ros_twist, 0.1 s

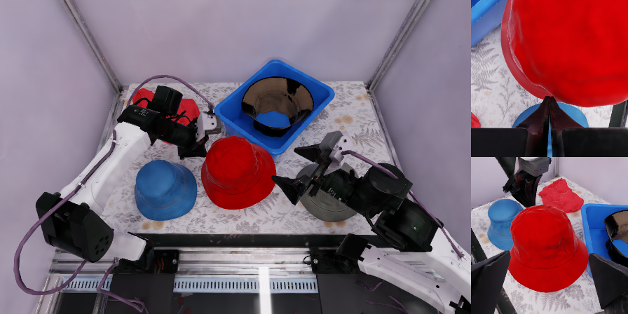R 164 -99 342, 63 78 -5, 78 -63 0, 91. L 273 118 215, 12 -69 -71, -99 -17 0, 0. Camera -123 12 859, 51 2 -86, 0 -100 -2

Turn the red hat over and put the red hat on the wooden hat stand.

right_twist: {linear: {x: 0.000, y: 0.000, z: 0.000}, angular: {x: 0.00, y: 0.00, z: 0.00}}
right_gripper: {position: 0.092}
left_twist: {linear: {x: -0.005, y: -0.020, z: 0.031}, angular: {x: 0.00, y: 0.00, z: 0.00}}
left_gripper: {position: 0.000}
